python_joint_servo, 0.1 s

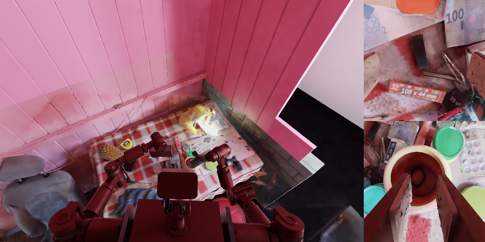R joints 153 -100 -108 -90 16 115 -4, 441 -83 180, 37 26 -89, 58 -82 0, 19. L joints 10 96 -18 -54 -64 89 -57, 496 125 78, 1 -10 -100, 2 -100 10, 73. Camera -80 -17 1224, 63 2 -78, 3 -100 0
right.servo_j([2.677, -1.740, -1.886, -1.564, 0.282, 2.000, -0.073])
right.gripper.move(0.019)
left.servo_j([0.168, 1.681, -0.321, -0.950, -1.113, 1.548, -0.996])
left.gripper.move(0.073)

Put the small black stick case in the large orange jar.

right.servo_j([2.673, -1.737, -1.889, -1.564, 0.280, 2.001, -0.073])
right.gripper.move(0.018)
left.servo_j([0.159, 1.708, -0.311, -0.896, -1.123, 1.554, -0.997])
left.gripper.move(0.074)
